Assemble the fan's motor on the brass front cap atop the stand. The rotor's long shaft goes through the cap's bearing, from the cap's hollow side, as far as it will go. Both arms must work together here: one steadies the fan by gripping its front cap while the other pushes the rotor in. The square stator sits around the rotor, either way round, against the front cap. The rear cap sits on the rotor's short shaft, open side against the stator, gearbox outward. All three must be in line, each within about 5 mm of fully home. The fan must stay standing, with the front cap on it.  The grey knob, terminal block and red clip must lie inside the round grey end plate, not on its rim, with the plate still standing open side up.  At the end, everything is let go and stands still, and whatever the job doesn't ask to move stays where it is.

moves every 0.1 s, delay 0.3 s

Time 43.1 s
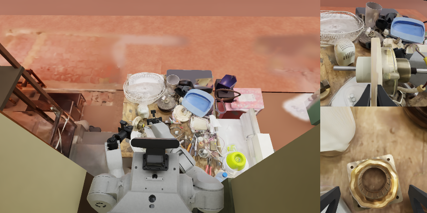C559 R484897442492586550599499516087e535812323 L450819395547543577588480457008e451825252

R500512502e499493511
R503511502
R502509502
R502507502
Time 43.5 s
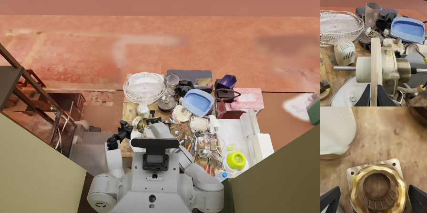C559 R482898444493584553598498517087e533810327 L450819395547543577588480457008e451825252

R499505502
R498501502
R499498503
R500498503501501500460
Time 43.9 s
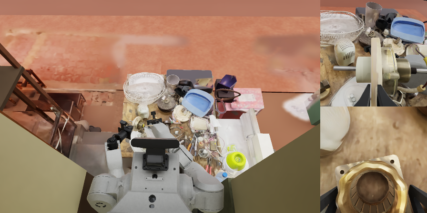C559 R483903443492585552599499516087e532808329 L450819395547543577588480457008e451825252

R500498503501501500460
R499498502501500500460e503499503
R499498502501500501460e504499503
R500498502500500501460
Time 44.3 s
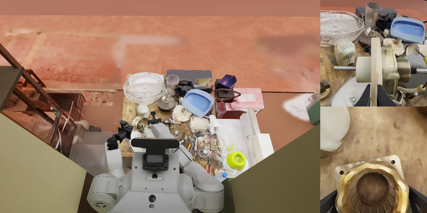C559 R483903444493585552599499516076e532808329 L450819395547543577588480457008e451825252

R501489501
R500479501
R496461506502501502490
R493445513504503505490
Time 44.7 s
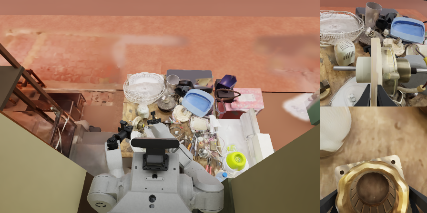C559 R483903443493586551599499516076e534809328 L450819395547543577588480457008e451825252

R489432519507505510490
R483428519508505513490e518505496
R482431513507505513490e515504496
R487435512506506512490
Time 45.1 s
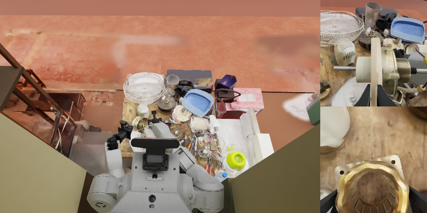C559 R484890443492586551599503511076e538812325 L450819395547543577588480457008e451825252

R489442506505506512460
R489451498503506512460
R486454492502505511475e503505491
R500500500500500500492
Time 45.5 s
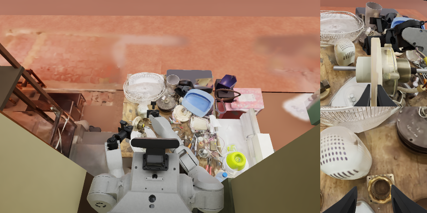C559 R479860451482576562598520503025e542813323 L450819395547543577588480457008e451825252

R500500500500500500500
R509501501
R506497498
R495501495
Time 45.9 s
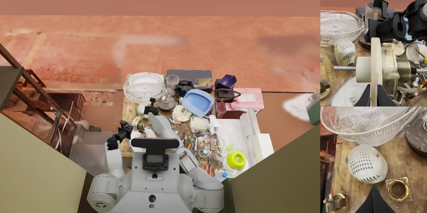C559 R475854450479575563596527501000e542814321 L450819395547543577588480457008e451825252

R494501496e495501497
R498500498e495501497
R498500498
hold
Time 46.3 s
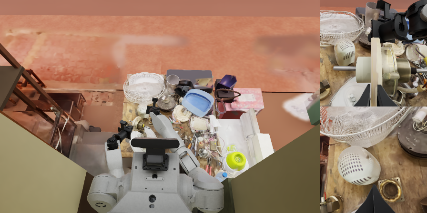C559 R478852450480574564596528499000e542814321 L450819395547543577588480457008e451825252

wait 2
R501516497499498496540
R501530494497496493540
R501531494497496493540
R504533494497496492540
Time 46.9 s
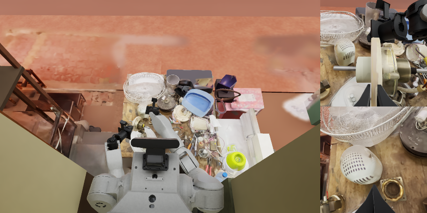C559 R477852450480574564596527499009e541814321 L450819395547543577588480457008e451825252

R503534495498496491540e507495511
R504530497498496492532e507494512
R507528500498497493515
R508525501498498493505
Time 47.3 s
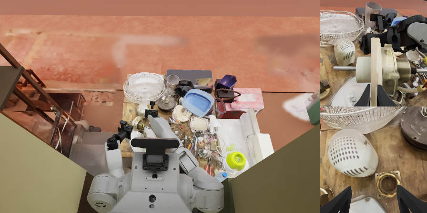C559 R476867446484579559599516505074e542814322 L450819395547543577588480457008e451825252

R505523500498497493500
R500518498499497496500
R498513498499498497500
R499511499499499497500e501495509
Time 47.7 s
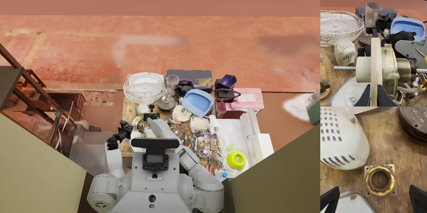C559 R479878445489583555599507509089e542812325 L450819395547543577588480457008e451825252

R499509501500499497500e502494510
R501506503
R505505504500500498500
R505506502
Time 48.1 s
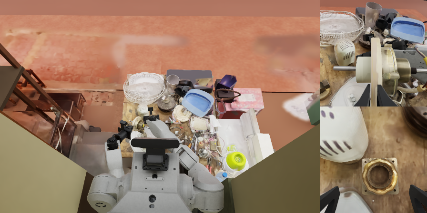C559 R475884442490584553599503513089e542811327 L450819395547543577588480457008e451825252

R502506501500499498500
R501506501500499498500
R501504502
R499500502
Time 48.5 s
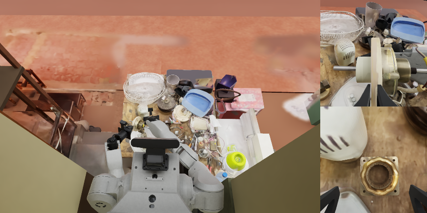C559 R478886442492585553599501513089e542810328 L450819395547543577588480457008e451825252

R498498502
R498498502
R499498502
R498498502
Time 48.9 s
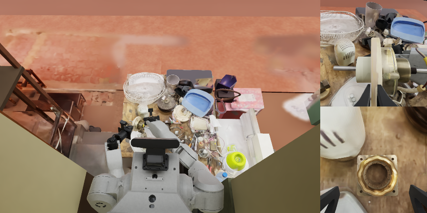C559 R478887442493585552599500513089e541810329 L450819395547543577588480457008e451825252

R499499501
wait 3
R500511506
R499520510
R500521511499499499500
R498510508
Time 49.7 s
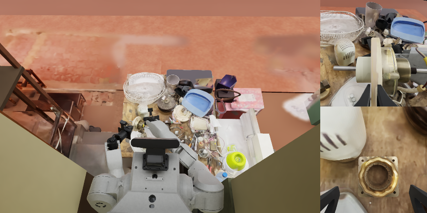C559 R478888443492585553599501513089e539809330 L450819395547543577588480457008e451825252

R498506505
R500509502
R499511500
R500511499
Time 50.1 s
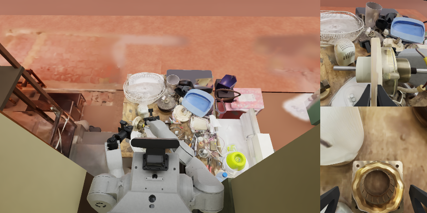C559 R478895447492585552599500514089e534805334 L450819395547543577588480457008e451825252

R500508499
R500506501
R499506501
R499505501
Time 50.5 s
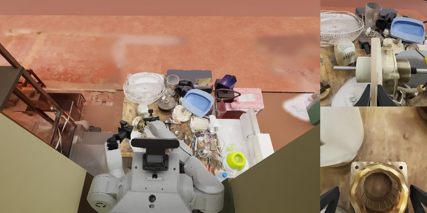C559 R478899446493585552599500514089e531803335 L450819395547543577588480457008e451825252

R499504500e499496505
R499504500e499496505
R502501502
R502500502
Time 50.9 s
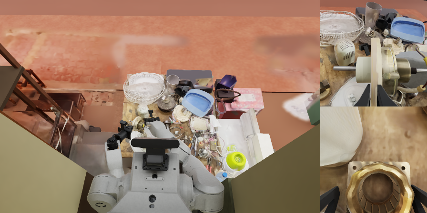C559 R477902446493585552599500515089e529802336 L450819395547543577588480457008e451825252

R501500500500501500460
R501500500500501500460
R498500500500500501460
R498500499500500501460
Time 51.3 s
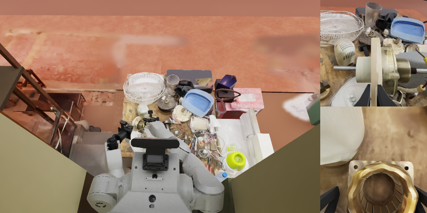C559 R478902446494585552599498515075e529801337 L450819395547543577588480457008e451825252

R497499499500500502460
R498500499500500501460
hold
hold
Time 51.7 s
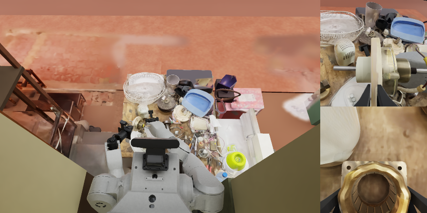C559 R478902446494585552599498514072e529801337 L450819395547543577588480457008e451825252

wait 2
R499496499
R497493497
R499482499
R503473501
R507453509501504504490
R512438517502509507490
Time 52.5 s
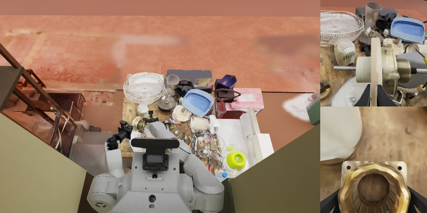C559 R478902443493586550599499514072e534804335 L450819395547543577588480457008e451825252

R513431519503511510490
R514432517503512510490
R503434509501512511490
R494435505500511511490
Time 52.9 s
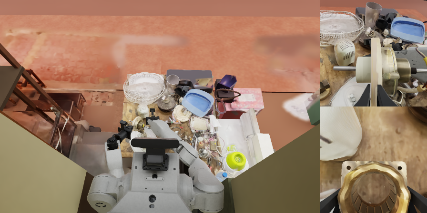C559 R482885445491587549600509503072e543809331 L450819395547543577588480457008e451825252

R479434502501511512490
R468433500502511513490
R471453500502506509490
R479474501503500505490
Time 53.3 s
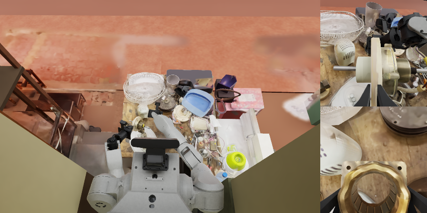C559 R485864446487586549596523485072e546811327 L450819395547543577588480457008e451825252

R494488503
R504491506
R506490507502502498490
R504488508502501498490
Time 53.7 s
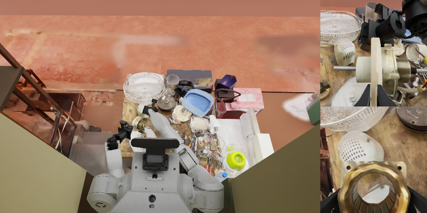C559 R474855445480584550593533481072e542812325 L450819395547543577588480457008e451825252

R497488506
R495490503
R495493501
R497498500
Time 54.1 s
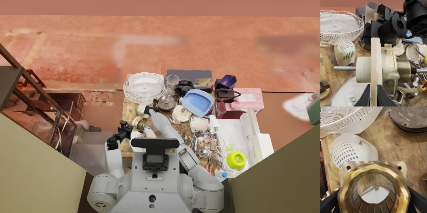C559 R478854446484585551593530480072e542812325 L450819395547543577588480457008e451825252

hold
R502501500
R502501500
R502501501
